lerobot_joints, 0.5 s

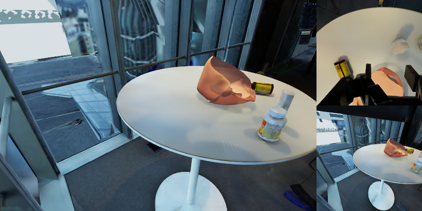R joints 0 -14 2 -133 -14 112 0, 444 -35 269, -6 -21 -97, -15 97 -20, 56. Camera 275 557 328, 74 -45 -50, -53 -85 -3
{"j1.pos": 0.0, "j2.pos": -14.5, "j3.pos": 2.3, "j4.pos": -132.5, "j5.pos": -14.1, "j6.pos": 111.6, "j7.pos": 0.4, "grip.pos": 64}

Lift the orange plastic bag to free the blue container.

{"j1.pos": 1.3, "j2.pos": 22.1, "j3.pos": 3.5, "j4.pos": -99.6, "j5.pos": -33.2, "j6.pos": 106.5, "j7.pos": 13.4, "grip.pos": 64}
